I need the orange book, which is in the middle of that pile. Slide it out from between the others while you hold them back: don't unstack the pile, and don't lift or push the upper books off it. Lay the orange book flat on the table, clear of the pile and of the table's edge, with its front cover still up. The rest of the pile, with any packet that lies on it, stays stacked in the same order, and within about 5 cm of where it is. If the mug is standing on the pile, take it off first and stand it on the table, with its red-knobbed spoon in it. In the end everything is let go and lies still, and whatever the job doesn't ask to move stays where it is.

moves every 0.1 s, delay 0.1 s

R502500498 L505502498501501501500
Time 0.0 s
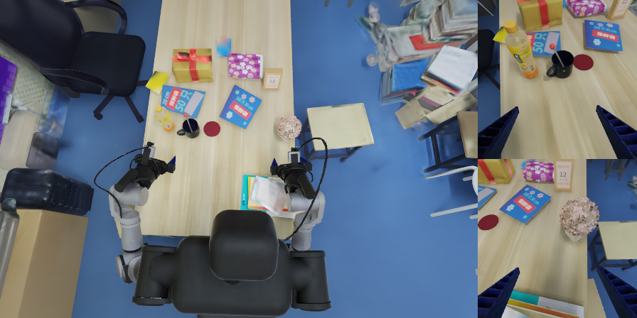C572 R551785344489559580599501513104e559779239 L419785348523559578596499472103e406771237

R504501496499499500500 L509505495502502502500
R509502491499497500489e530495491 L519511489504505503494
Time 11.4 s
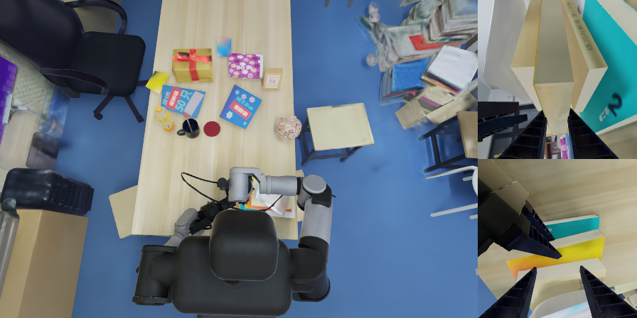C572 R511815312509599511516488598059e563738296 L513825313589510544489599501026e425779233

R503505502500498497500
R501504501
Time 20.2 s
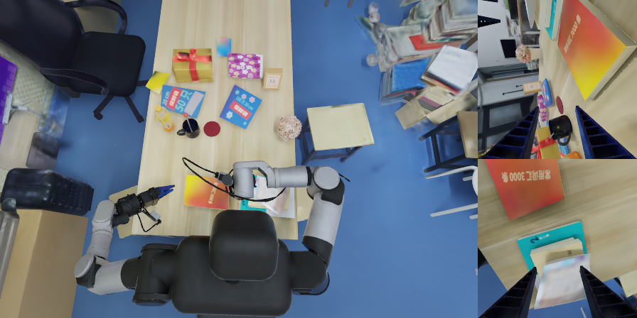C572 R505795313496599515531487594059e568720300 L427812314584536541468593484050e383749230

hold
hold
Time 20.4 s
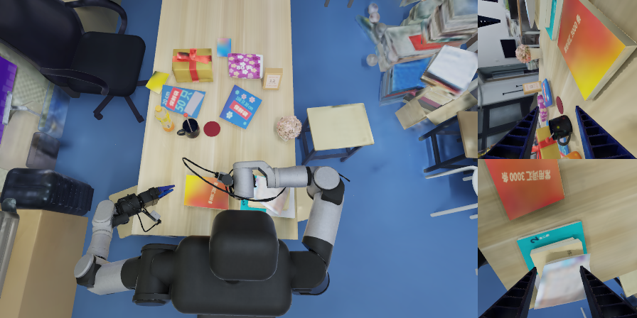C572 R505795313496599515531487594059e568720300 L427812314584536541468593484050e383749230

done
